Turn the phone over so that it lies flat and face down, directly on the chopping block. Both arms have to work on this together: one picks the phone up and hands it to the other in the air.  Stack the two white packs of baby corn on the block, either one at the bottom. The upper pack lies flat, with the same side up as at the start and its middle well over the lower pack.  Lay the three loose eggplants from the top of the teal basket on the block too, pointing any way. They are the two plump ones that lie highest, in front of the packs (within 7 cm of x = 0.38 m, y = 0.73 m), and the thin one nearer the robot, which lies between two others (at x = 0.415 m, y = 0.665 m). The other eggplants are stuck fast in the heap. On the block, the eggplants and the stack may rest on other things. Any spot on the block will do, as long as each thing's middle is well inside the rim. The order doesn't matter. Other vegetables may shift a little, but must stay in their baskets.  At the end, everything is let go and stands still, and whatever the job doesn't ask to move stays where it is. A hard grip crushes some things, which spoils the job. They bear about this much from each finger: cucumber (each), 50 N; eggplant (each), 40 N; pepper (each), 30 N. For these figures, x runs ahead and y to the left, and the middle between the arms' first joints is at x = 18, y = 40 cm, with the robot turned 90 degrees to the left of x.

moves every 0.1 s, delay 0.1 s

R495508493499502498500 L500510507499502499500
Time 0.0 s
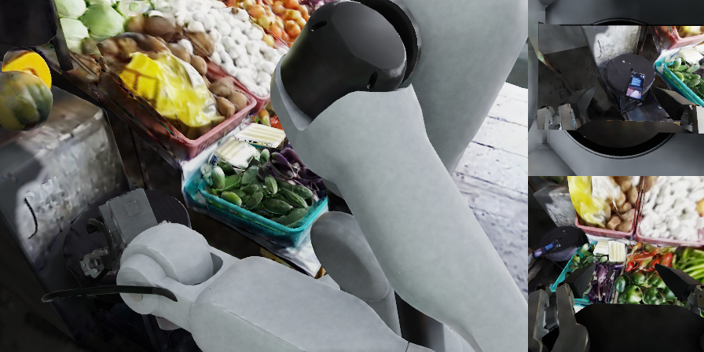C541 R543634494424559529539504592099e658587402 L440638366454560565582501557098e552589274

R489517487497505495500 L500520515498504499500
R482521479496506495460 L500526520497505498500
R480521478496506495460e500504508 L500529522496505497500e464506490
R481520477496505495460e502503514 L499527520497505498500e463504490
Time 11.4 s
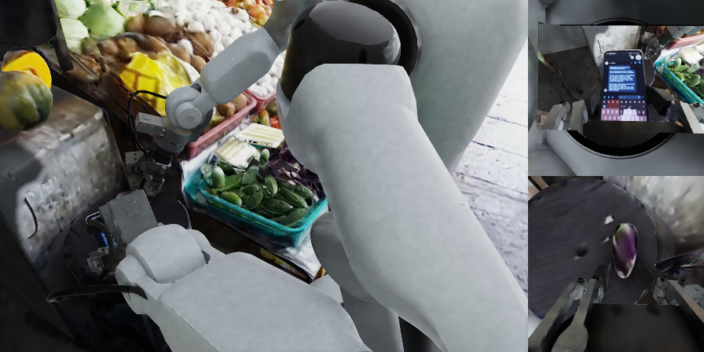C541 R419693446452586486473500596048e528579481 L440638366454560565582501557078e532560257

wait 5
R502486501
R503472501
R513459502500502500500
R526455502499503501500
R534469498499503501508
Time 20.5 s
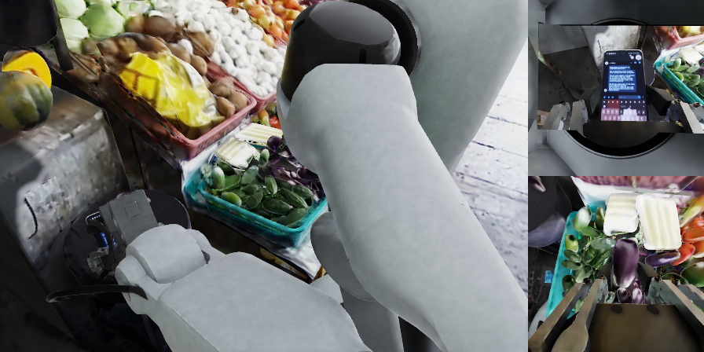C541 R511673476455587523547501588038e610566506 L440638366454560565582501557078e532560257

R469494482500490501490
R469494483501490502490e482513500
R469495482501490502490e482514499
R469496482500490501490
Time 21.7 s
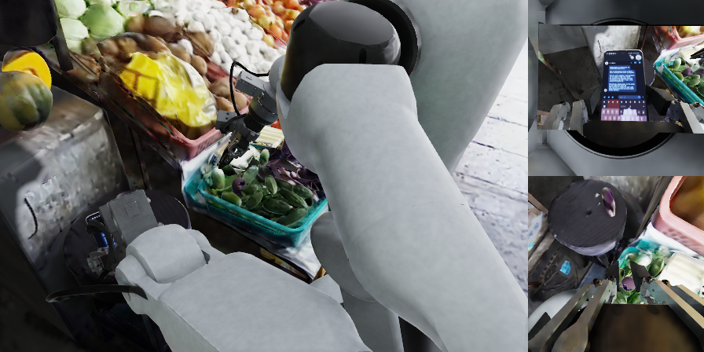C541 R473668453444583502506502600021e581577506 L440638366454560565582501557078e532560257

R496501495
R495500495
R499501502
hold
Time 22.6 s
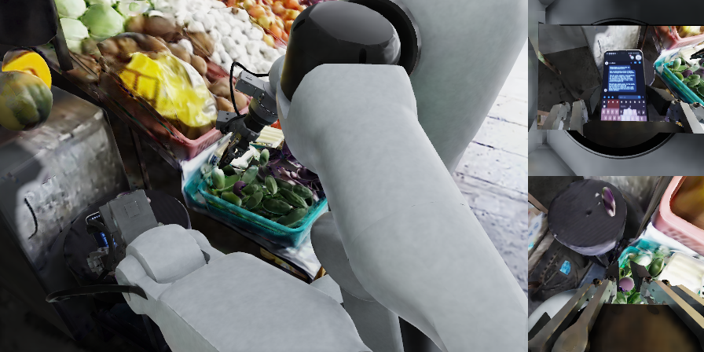C541 R473668453445584501506503600026e581577506 L440638366454560565582501557078e532560257

R507506503496509491524
R509509503494511488508
R509509504494512488500e484498499
R509509505495513488500e483496500
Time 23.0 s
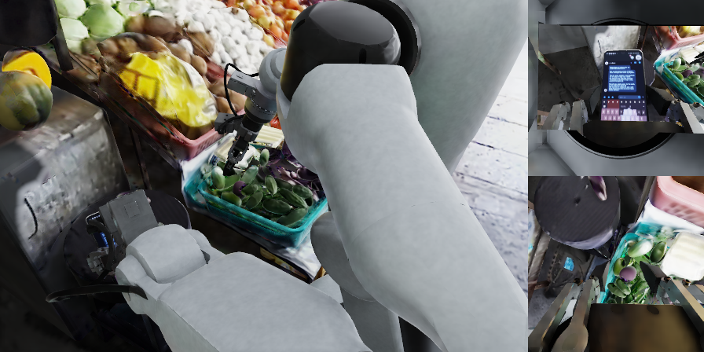C541 R477671453457590501518507598055e578578505 L440638366454560565582501557078e532560257

R510509505495512488500
R509509505495511488500
R504505506497507493500
R501503504498506495500
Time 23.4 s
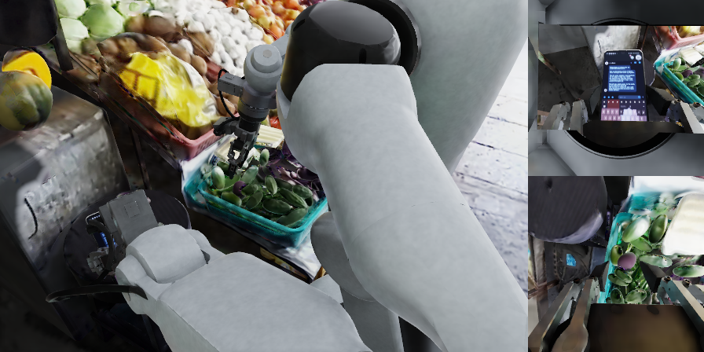C541 R482675454475597500537510592055e572577505 L440638366454560565582501557078e532560257

R506505502497507493500e490494501
R504504503497506494500e490493501
R504504505498505495500
R505505503498506495500
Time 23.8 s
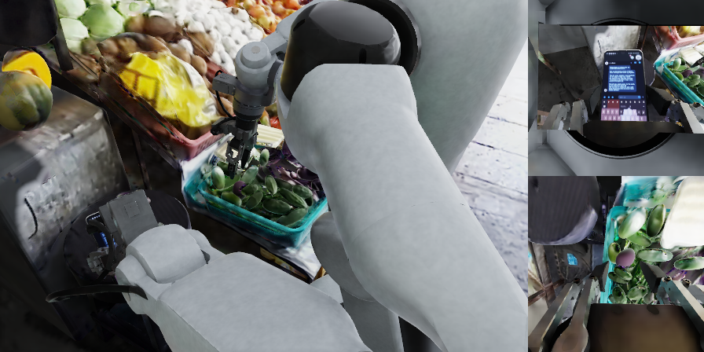C541 R483677455483599497546511588055e568576505 L440638366454560565582501557078e532560257

R505505502498506494500
R504504502498505495500
R501502502499503498500
Re497495501
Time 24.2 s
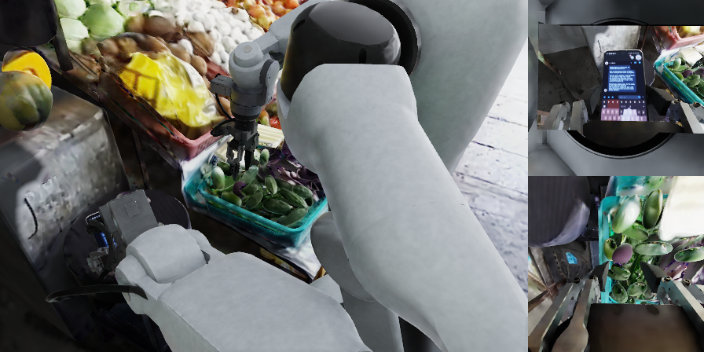C541 R486679456490599495553509585055e566576504 L440638366454560565582501557078e532560257

Re497495501
hold
hold
hold
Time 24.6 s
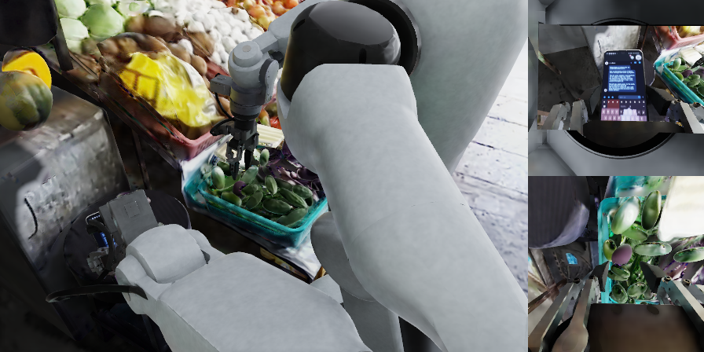C541 R485678456490599495553509584055e566575504 L440638366454560565582501557078e532560257

R502509496499502500500
R502518493498505500500
R503522493498504500500
R502520496
R501517499
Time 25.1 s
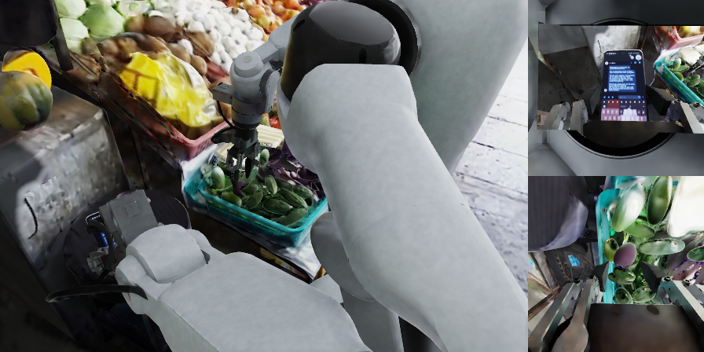C541 R485684454489599493557512581055e566578503 L440638366454560565582501557078e532560257

R500516499
R501511500
R501507500
R500504500500500500466
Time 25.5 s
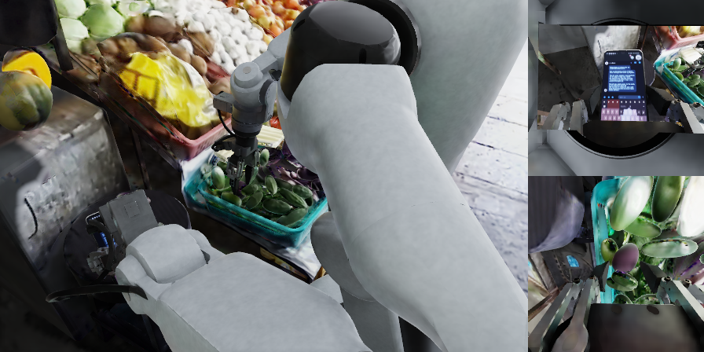C541 R485689454489599493557512581055e565580502 L440638366454560565582501557078e532560257

R501502499500500500466
R502501499500500499475
R502501499500500499481
R501501499500500500481
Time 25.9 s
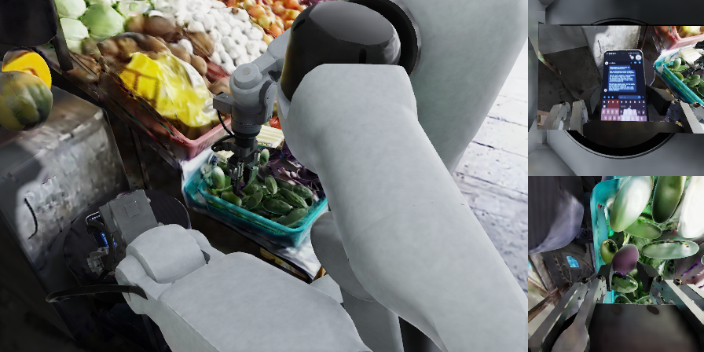C541 R485690454489599494558512581041e565581502 L440638366454560565582501557078e532560257

R501501499500500500481
R500492502
R499482505
R497467504
R493457501
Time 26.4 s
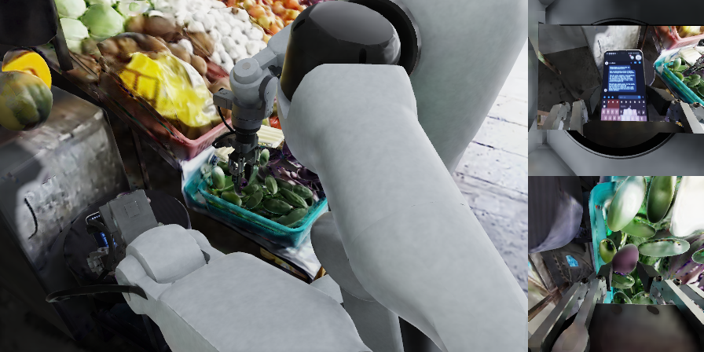C541 R486686455491599494558511581041e565579503 L440638366454560565582501557078e532560257

R491459500
R493465501
R496480501
R496492501
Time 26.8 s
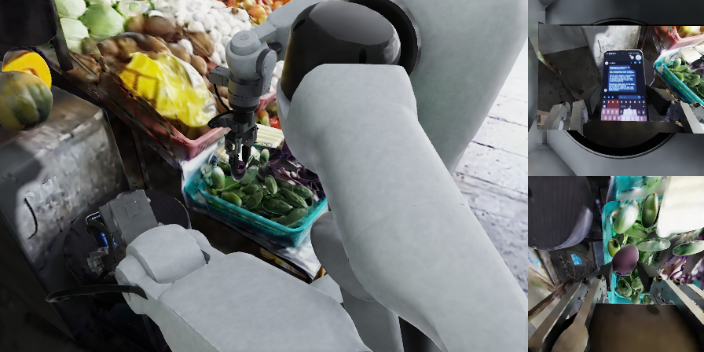C541 R484672455490599493558511581041e566573505 L440638366454560565582501557078e532560257

R498498500
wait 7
R499499500501497503490
R497498499503494505490
R497498498505490507490
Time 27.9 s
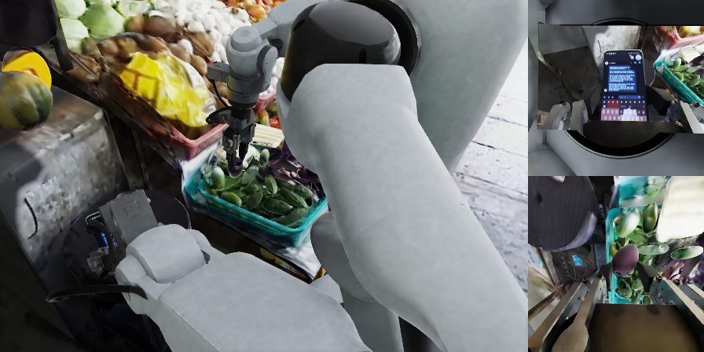C541 R482670455487599495555512583041e566572506 L440638366454560565582501557078e532560257

R496498496505487509490
R496498495505487510490
R495498495505487510490
R494500492505487510490
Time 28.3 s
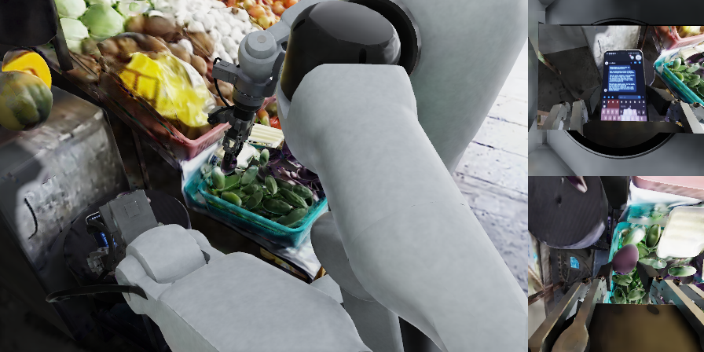C541 R478668455472596500538511592041e569572507 L440638366454560565582501557078e532560257

R492501492505487510490
R488502490504487510490e499496501
R485502490505487510490e496495501
R478502490505487511490
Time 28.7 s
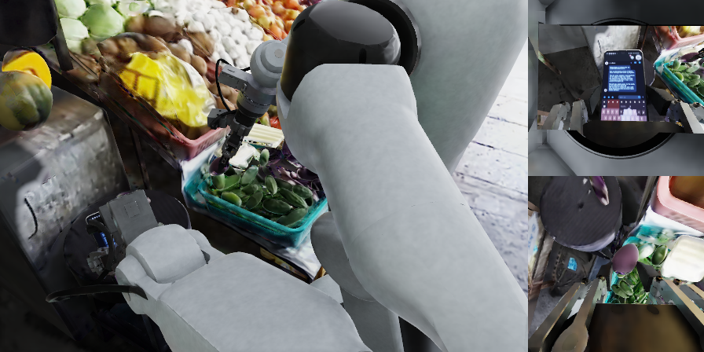C541 R474668452459591500520509598041e571571507 L440638366454560565582501557078e532560257

R474503487504487511490
R471506489503490510490
R471509488502492508490
R473508490501493507490
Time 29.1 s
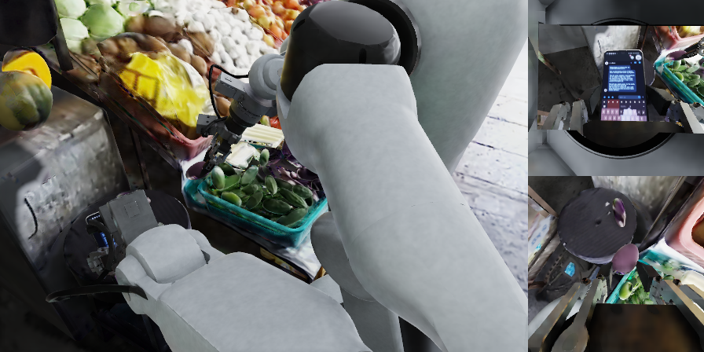C541 R460668447443582496499504600041e566572506 L440638366454560565582501557078e532560257

R472508491501494506490
R471509491501495505490
R469509488500495505490
R469510490500496505490e485516488
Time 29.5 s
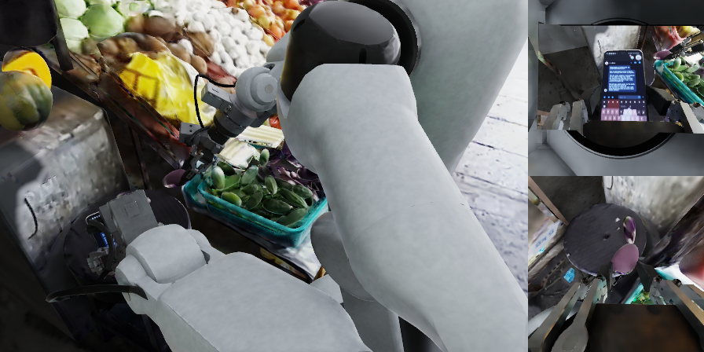C541 R449669442437577492490502599041e559575503 L440638366454560565582501557078e532560257

R469510491500496505490e486518486
R468509490499497504490
R466508490499497504490
R466508490500496505490
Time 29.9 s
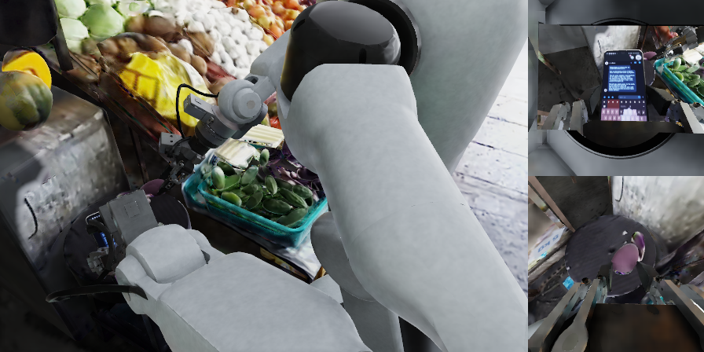C541 R434672436432572486482502598041e551581497 L440638366454560565582501557078e532560257

R468509492500496505490
R470513492500497504490e485517481
R471517493500497504490e487520479
R475516493499498503490
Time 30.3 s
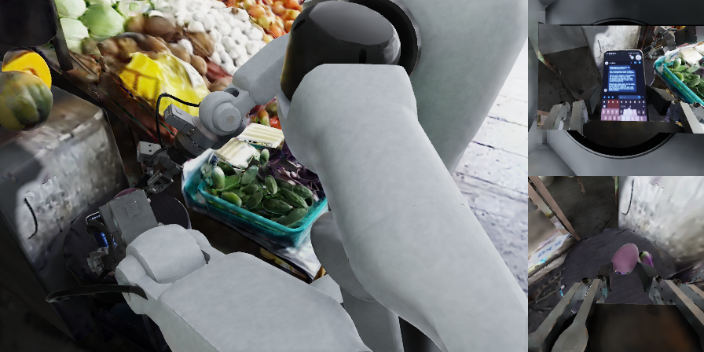C541 R420675430428566481475501597040e543585490 L440638366454560565582501557078e532560257

R483517499
R490518501
R495519501
R497516500e500513490
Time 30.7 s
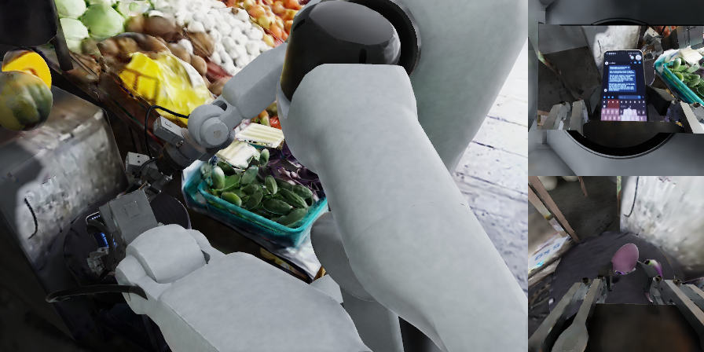C541 R413681429426564480475501597040e539590484 L440638366454560565582501557078e532560257

R498513500e502513491
R498508500
R499507500
R500508500
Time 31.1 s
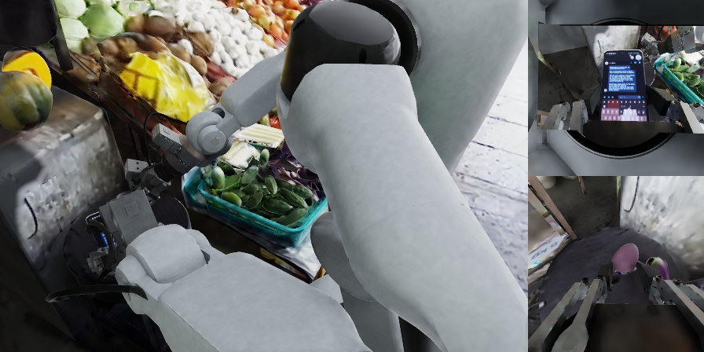C541 R412685429427565480475501597040e539593481 L440638366454560565582501557078e532560257

R500509499
R500509500
R501509499
R502506500500499500514
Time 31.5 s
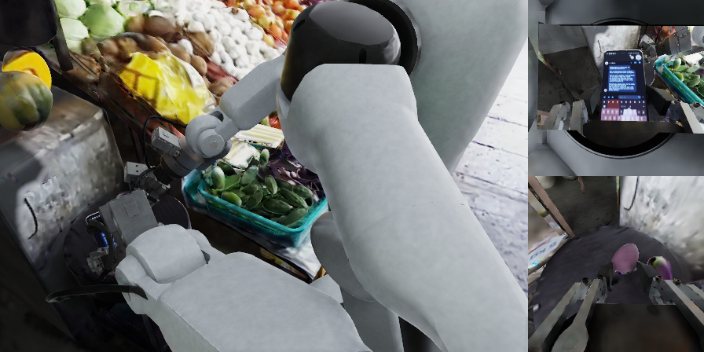C541 R411687429426565480475501597040e538594479 L440638366454560565582501557078e532560257

R502503499500499500514e505507498
R501502500500500500511e505506498
R502503500
R502502501
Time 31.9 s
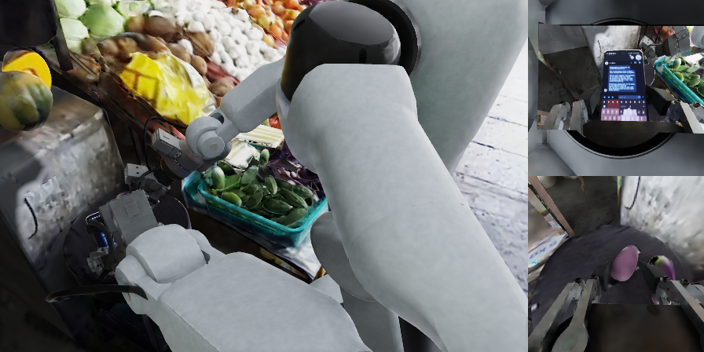C541 R412688428426564479474501597052e539596479 L440638366454560565582501557078e532560257

R501502501
hold
hold
hold
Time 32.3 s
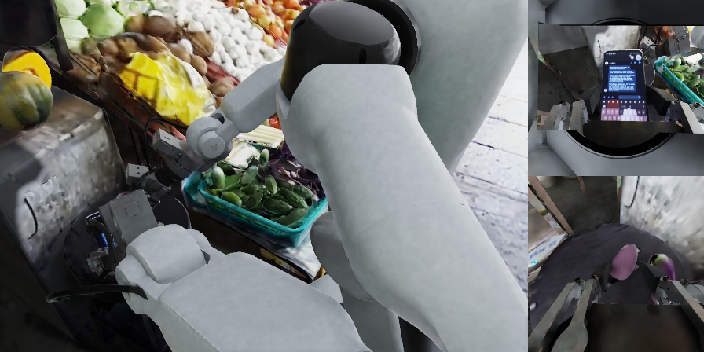C541 R412688429426565479474501597053e539595479 L440638366454560565582501557078e532560257

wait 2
R501487500
R503475501
R506464501497500502500 L502500505502500498490
R510462500494501503500 L504499511505501495490
R512469500494501502500e525501516 L504499512505501495490
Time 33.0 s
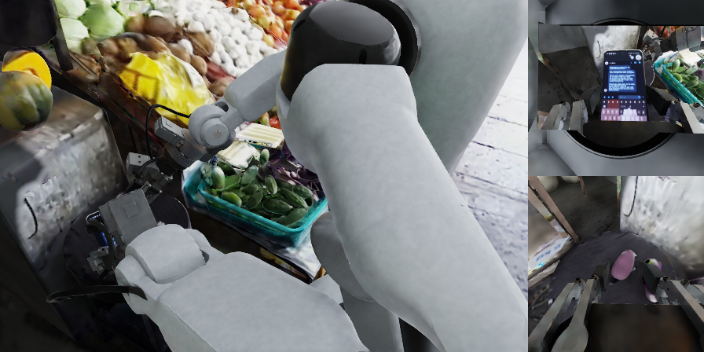C541 R414679430426563478475504597053e543593484 L441638368456560567582498557078e531561257

R518474499489502504500e533507514 L505500517508501493490
R525478499483503505500 L509500526512502489490
R530485503483504504500 L509499529514502488490
R528482502483504505500 L509498529514501489490
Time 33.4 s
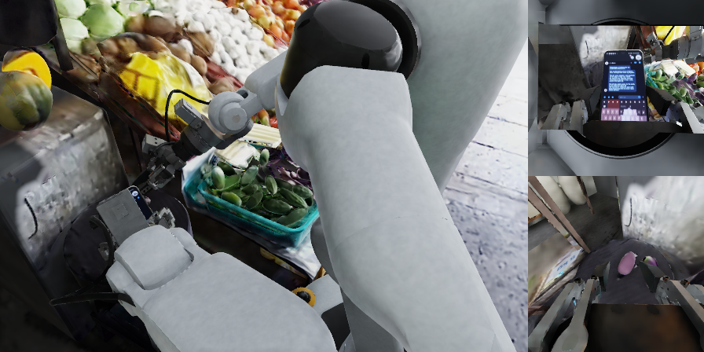C541 R421670431422556472477517596053e555594490 L443637375463556574582482554078e527564257

R528481500482503505540 L509499529514501488490
R529483502482503504540 L510499530514502488490
R528483503483504505535e542509501 L509499529514502488490
R528483503483504505516e541509498 L509499529514502488490
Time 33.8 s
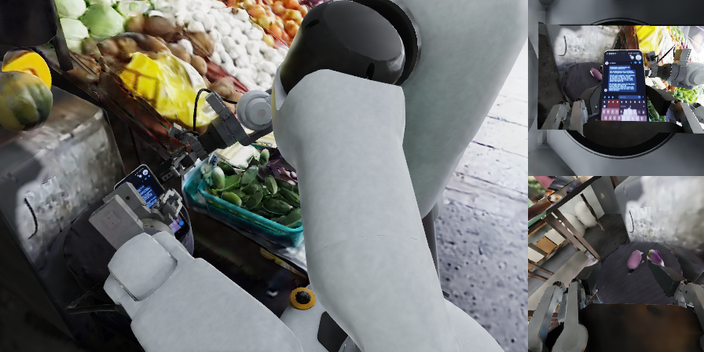C541 R434662432416540463481542589087e573596494 L448636389475543587577454544078e520573259

R529484502482504504506 L508499529514502488490
R527483504483504505500 L509499529514502488490e490529512
R528483503483504505500 L509499529514502488490e494532514
R528485504483504504500 L509500529514501488490
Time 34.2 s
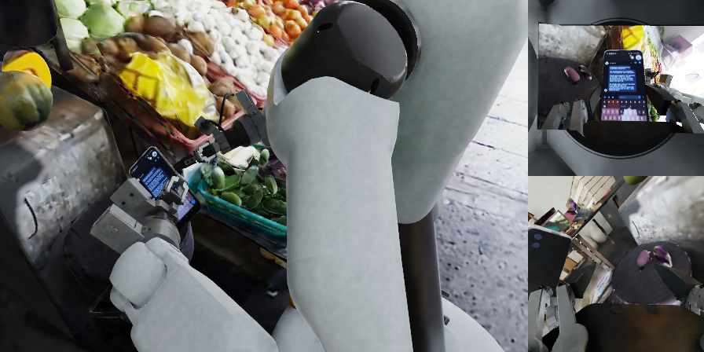C541 R444656434412526460482560578098e587598494 L451635400483529594569436532078e514582262

R528484504483504504500 L509500529514501488490
R528484504483504505500 L510499529514502487490
R528484504483504505500e531503490 L509498529514502487490
R528485504484504504500e530503489 L509499529514502488490
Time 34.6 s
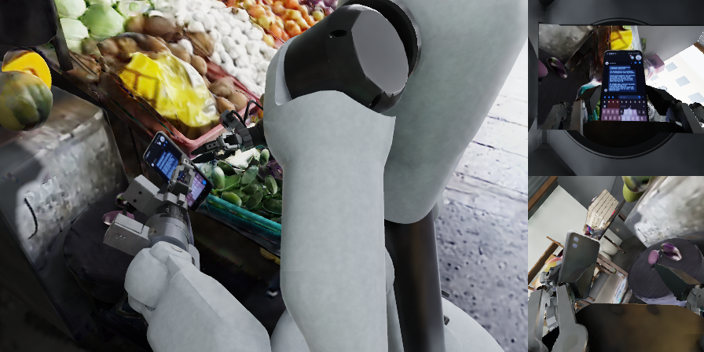C541 R457648435408507460480578559098e601598492 L456634413490509599554417513078e513597271

R528484505483504504500 L510500530514502488490
R526485504484504504500 L509500527513502488490
R516492503491502502500 L505500517508501492490
R513492501492502502500 L504500514507501494490
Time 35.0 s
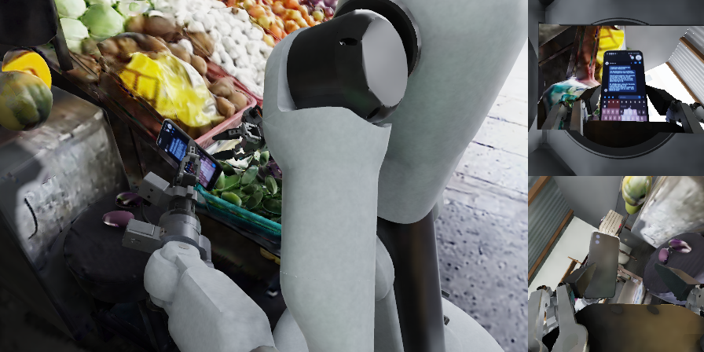C541 R468642437407494465478588542098e611599488 L460634424492492599540409496078e513609281

R513490503491502503500 L505498515508501494490
R514494501492502502500 L506500515507501494490
R510495503494502501500 L504500511505501495490
R507495501496501501500 L503499507503501497490
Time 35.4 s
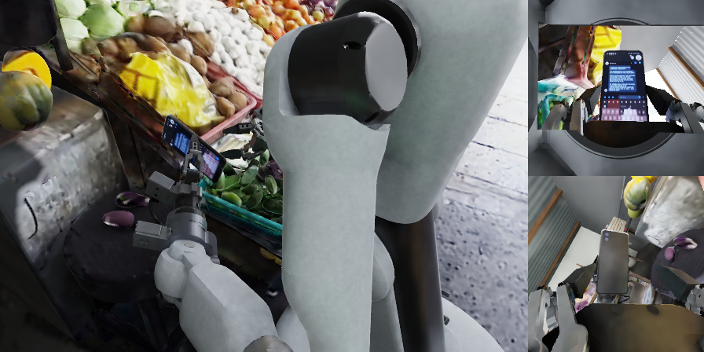C541 R473639438406487468477591533098e615598487 L461634429492484598534407487078e514614286

R505495501497501501500 L503498506503501497490
R505496501496501501500 L503498507504501497490e505508510
R506496501496501501500 L503498507504501497490e505508510
R506497501497501501500 L502499506503500497490
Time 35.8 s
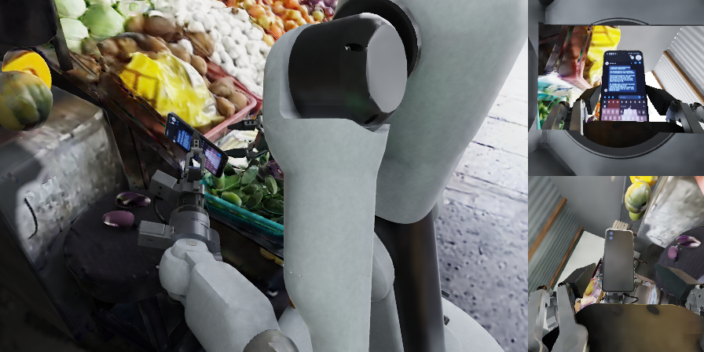C541 R476638439406484471475593528098e617598486 L462634432492479597529406482078e515617290

R505496501497501501500 L502499506503500497490
R504496501497501501500 L504498506503501498490
R502498501 L502498504
L501498502
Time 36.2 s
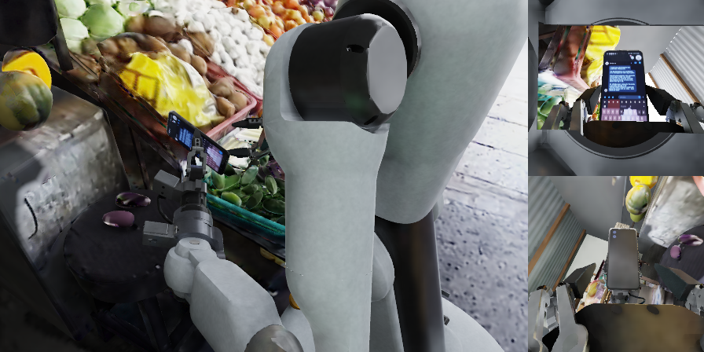C541 R478636439406481472474594524098e618598486 L463634434491476597526406479078e516619292

L502498501
L502499501
L502499501
hold
hold
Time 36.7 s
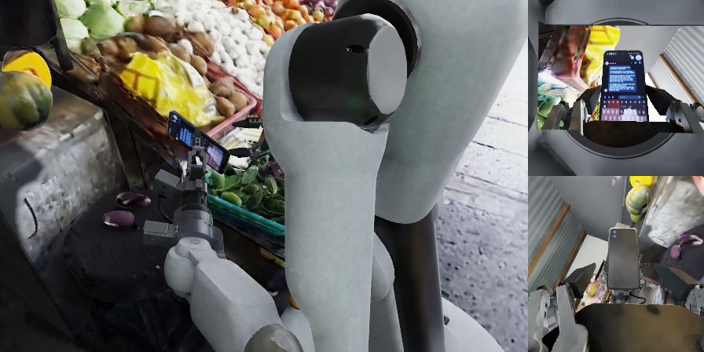C541 R478636439406481472474594524098e618598485 L463634435491476597526406479078e516619293

hold
R494500494499501500500
R488500487498502501500
R486500483498502501500
R488502485499502500500
R491502487
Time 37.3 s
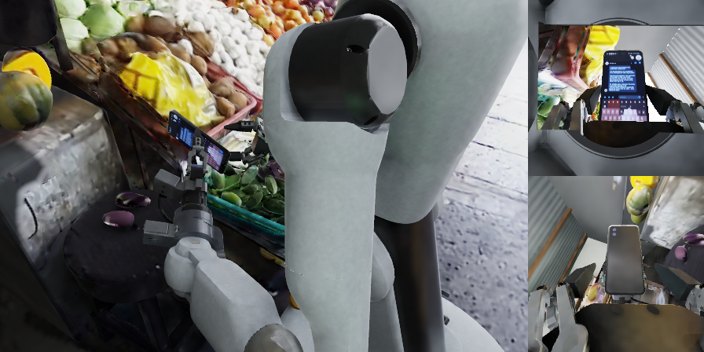C541 R473636435405480476474594523098e615602483 L463633435492475597526406478078e516619293

R494501490500501500500
R495502493e499508492
R496502493499501500500
R495501495
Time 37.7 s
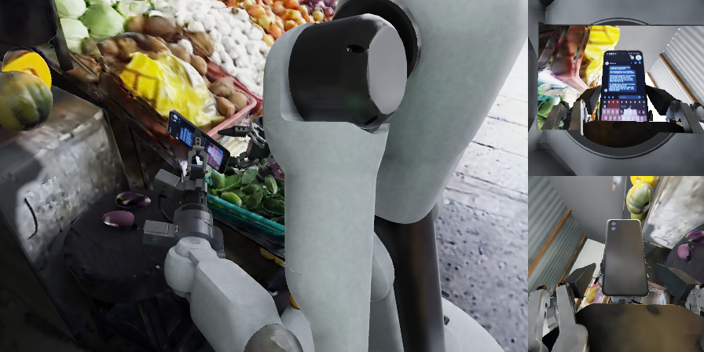C541 R470636431405479478474594523098e613606480 L463633435492475597526406478078e516619293

R495501495
R496501495500501500500
R496500494
R497500494
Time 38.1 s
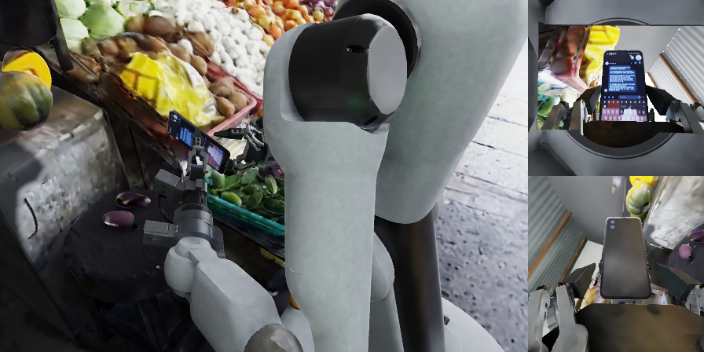C541 R468636430404479480474594523098e612608478 L463633435492475597526406478078e516619293

R499501497500500500463
R500501498500500500463
R500501498500500500472
R500500497500499500484
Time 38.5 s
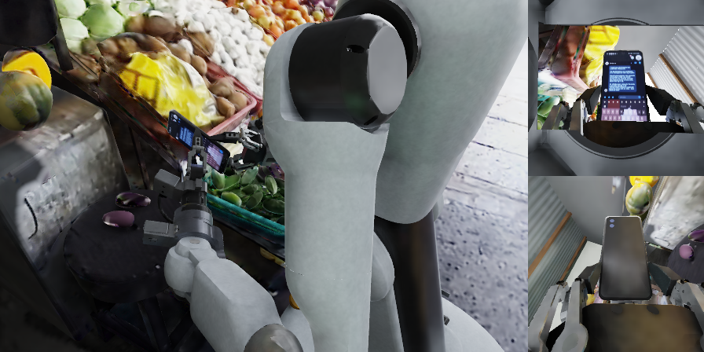C541 R468636429404479480475594523078e612608478 L463633435492475597526406478078e516619293

R500500497500499500484
R500500498500499500484
R500500498
R500500498
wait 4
L500500500500500500522
